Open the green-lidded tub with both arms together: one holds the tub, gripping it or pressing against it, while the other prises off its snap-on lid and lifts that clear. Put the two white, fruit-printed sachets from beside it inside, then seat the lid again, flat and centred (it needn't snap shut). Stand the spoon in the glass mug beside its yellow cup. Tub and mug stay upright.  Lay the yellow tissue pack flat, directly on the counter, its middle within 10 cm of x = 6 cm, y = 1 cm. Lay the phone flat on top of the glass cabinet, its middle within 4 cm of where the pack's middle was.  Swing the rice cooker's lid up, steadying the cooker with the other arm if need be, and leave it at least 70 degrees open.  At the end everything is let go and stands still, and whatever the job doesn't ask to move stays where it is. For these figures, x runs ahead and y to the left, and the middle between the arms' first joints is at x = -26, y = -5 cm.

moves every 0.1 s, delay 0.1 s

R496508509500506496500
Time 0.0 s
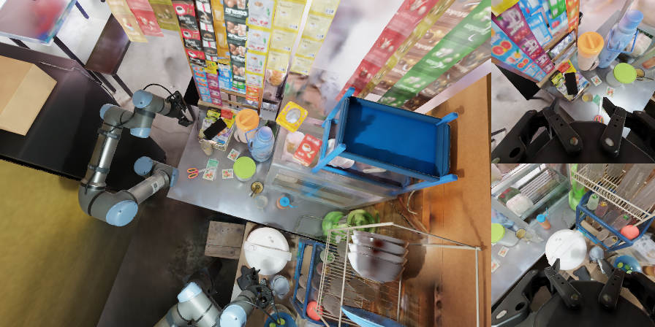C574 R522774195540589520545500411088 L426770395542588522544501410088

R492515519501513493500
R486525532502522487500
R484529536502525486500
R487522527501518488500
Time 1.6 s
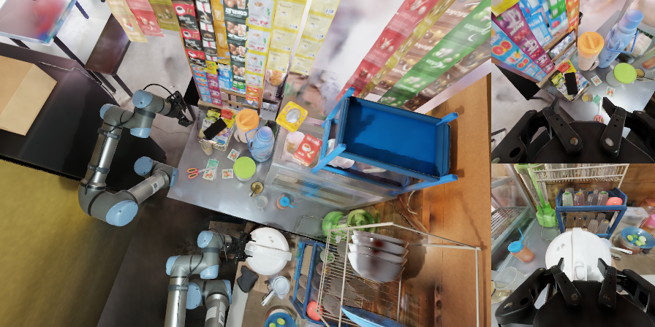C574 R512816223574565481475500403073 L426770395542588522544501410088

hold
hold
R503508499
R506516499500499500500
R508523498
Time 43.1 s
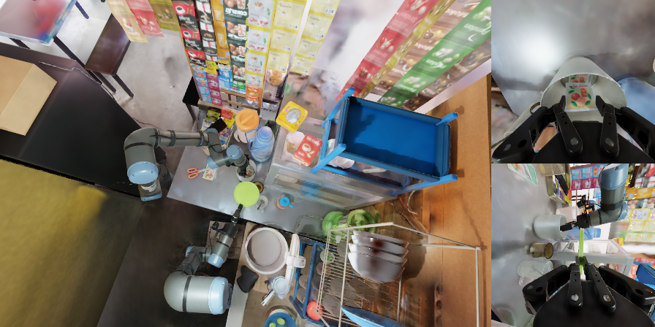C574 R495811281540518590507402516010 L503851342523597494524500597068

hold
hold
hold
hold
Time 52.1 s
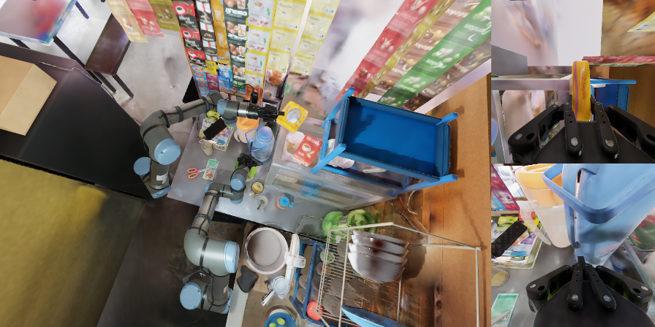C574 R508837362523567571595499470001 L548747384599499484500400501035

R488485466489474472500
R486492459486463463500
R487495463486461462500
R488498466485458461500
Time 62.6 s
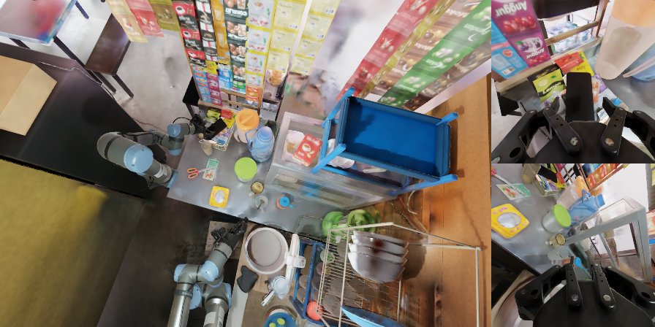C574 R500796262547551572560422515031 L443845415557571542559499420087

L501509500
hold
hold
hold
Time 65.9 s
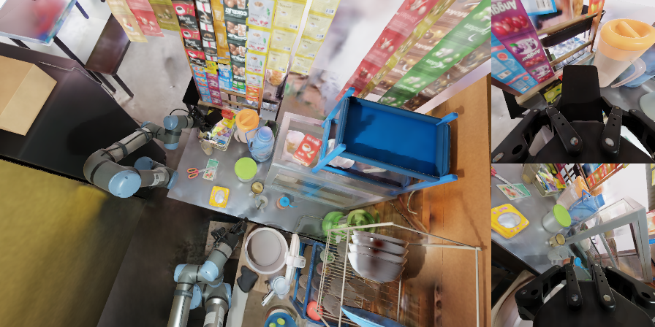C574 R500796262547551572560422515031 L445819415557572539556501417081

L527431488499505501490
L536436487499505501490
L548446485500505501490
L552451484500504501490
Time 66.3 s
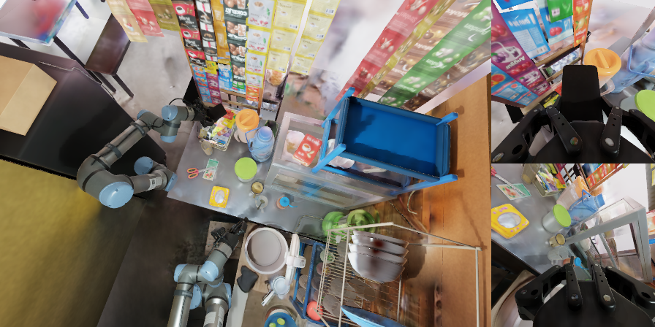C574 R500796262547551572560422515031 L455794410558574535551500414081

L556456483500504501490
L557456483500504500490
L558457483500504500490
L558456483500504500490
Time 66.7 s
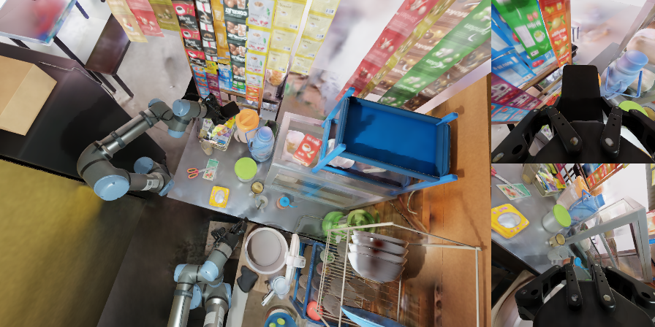C574 R500796262547551572560422515031 L475778404559574531547500412081

L557456484500504501490
L558456483500504501490
L557457483500504501490
L558456483499504500490
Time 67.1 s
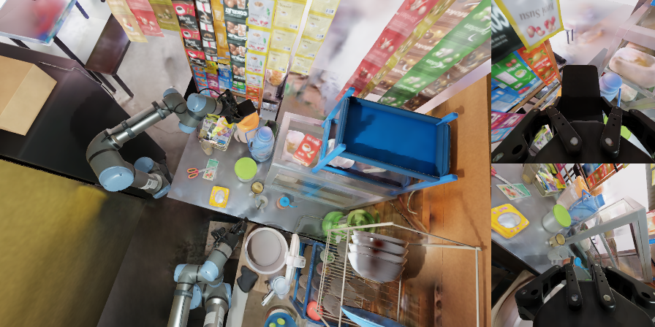C574 R500796262547551572560422515031 L497763398559575528542500409081

L558457483499504500490
L559458483500504500490
L561467482500505501490
L565474481500505502490
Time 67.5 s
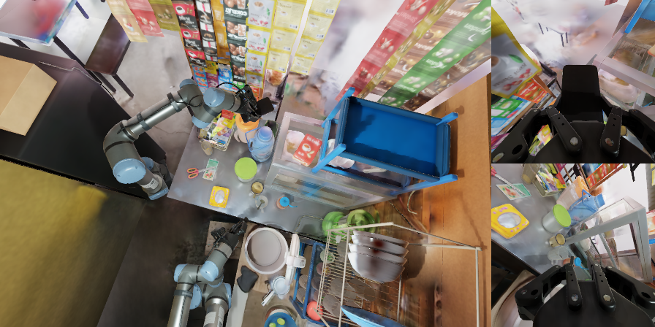C574 R500796262547551572560422515031 L518748392560576524537500407081

L568487480499506503490
L569496479499506504490
L568506480498505504490
L566508480499505504490
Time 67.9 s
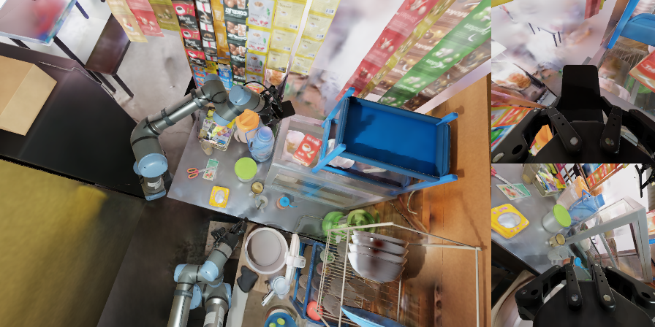C574 R500796262547551572560422515031 L543743385558579519531500405081

L553511485499503502490
L540511488
L520507494
L508501497
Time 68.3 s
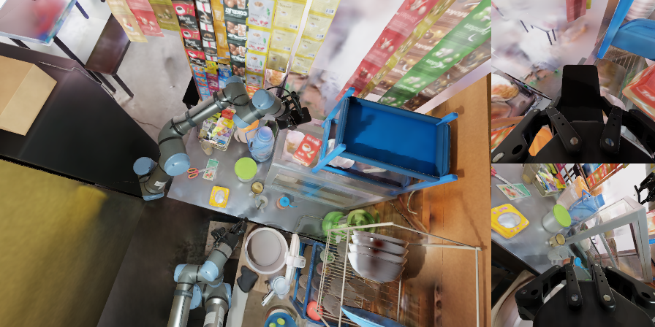C574 R500796262547551572560422515031 L561747379557581516527500404081

hold
hold
L500497500
L500497500
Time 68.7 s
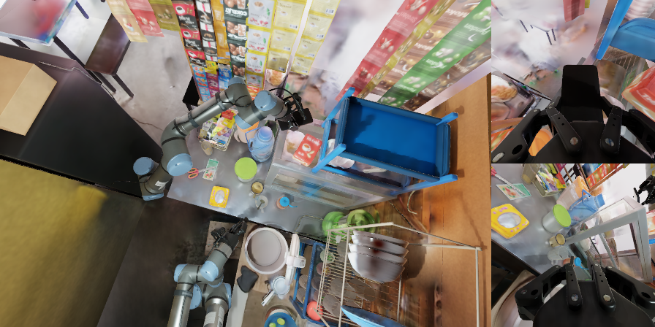C574 R500796262547551572560422515031 L562748379557581516527500404081

L500497500
L500497500
L500497500
hold
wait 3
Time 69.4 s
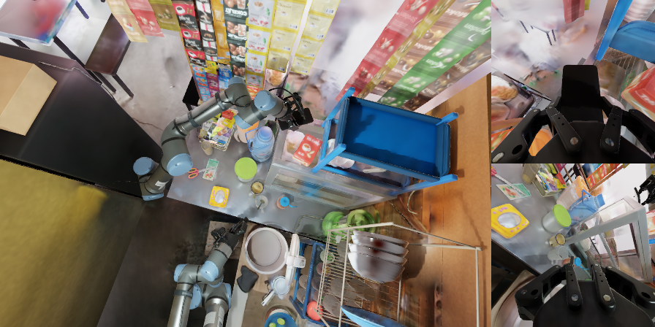C574 R500796262547551572560422515031 L562747379557581516527500404081

L500505500
L500510500
L499513499
L499512499
L500508499501501500514
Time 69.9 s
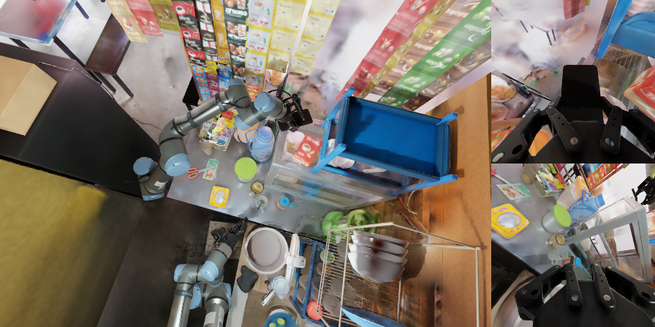C574 R500796262547551572560422515031 L562751379557581516527500404081

L500504500501501500507
L500501500500500500507
hold
hold
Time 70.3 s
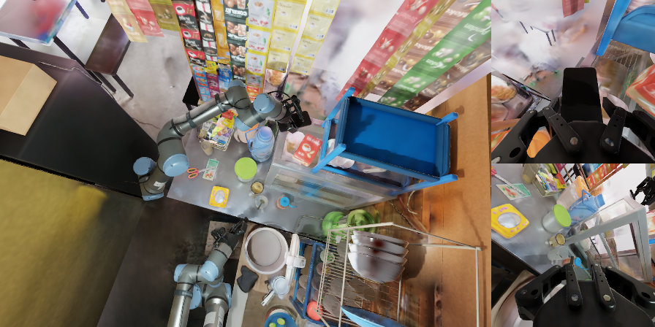C574 R500796262547551572560422515031 L562752379557580516527500404087

L500503500
L500503500
L500502500
hold
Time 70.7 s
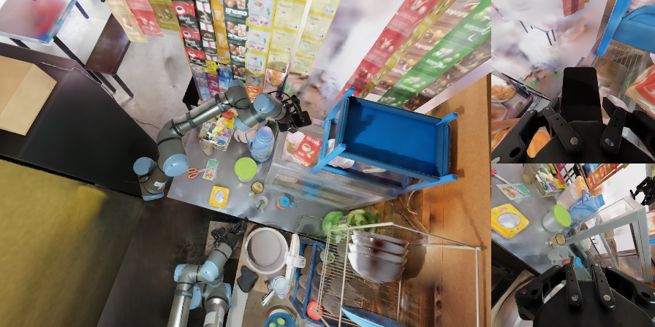C574 R500796262547551572560422515031 L562752379557580516527500404087

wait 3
L496490499
L492478498
L474473498501502498500
L459476500501503496500
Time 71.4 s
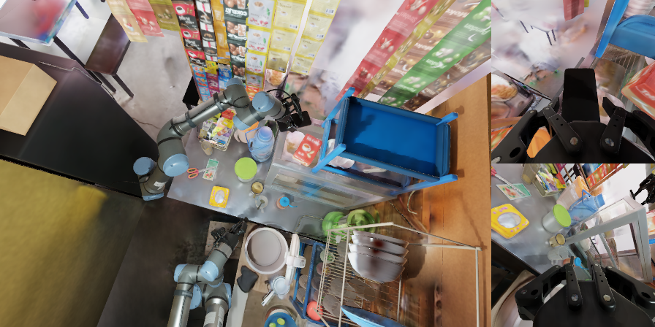C574 R500796262547551572560422515031 L560747378557580516527500404087

L443479501502504494500
L440477501502504493500
L449483501502504494500
L461485501501503495500
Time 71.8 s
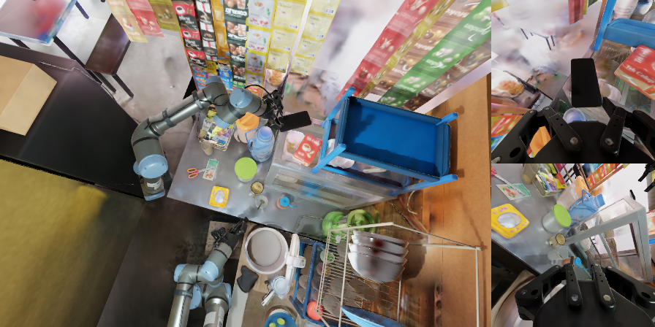C574 R500796262547551572560422515031 L541741379563576514522500403087

L481492500501502497500
L491495500
L499498499
L499498499
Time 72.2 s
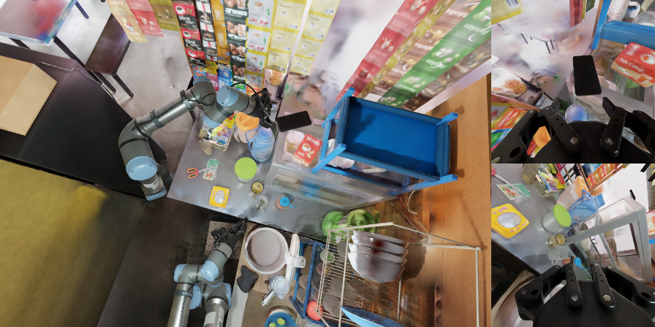C574 R500796262547551572560422515031 L534739379566574513520500402087

L499498499
L500497500
L500498500
hold
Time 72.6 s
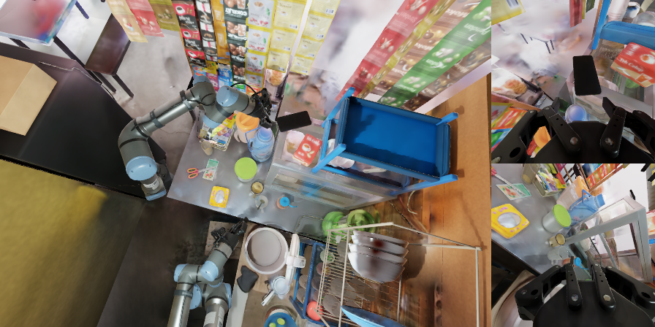C574 R500796262547551572560422515031 L534738379566574514520500402087

hold
hold
hold
hold
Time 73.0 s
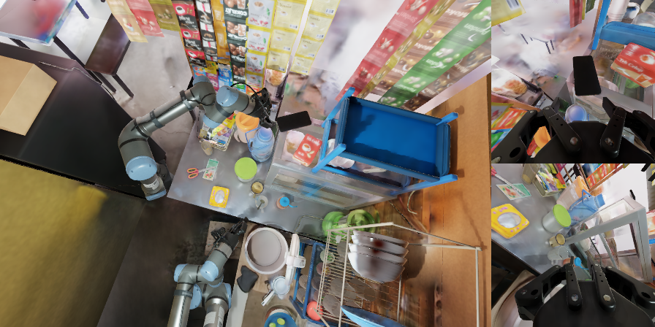C574 R500796262547551572560422515031 L534738379566574514520500402087

hold
hold
hold
hold
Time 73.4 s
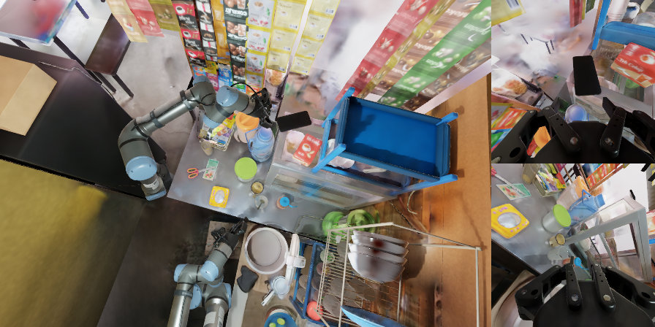C574 R500796262547551572560422515031 L534738379566574514520500402087

hold
hold
hold
hold
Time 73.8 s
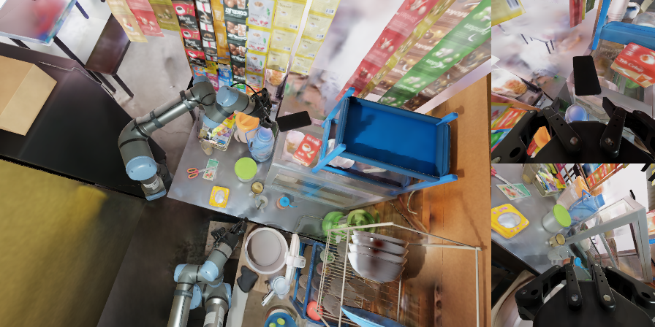C574 R500796262547551572560422515031 L534738379566574514520500402087

done
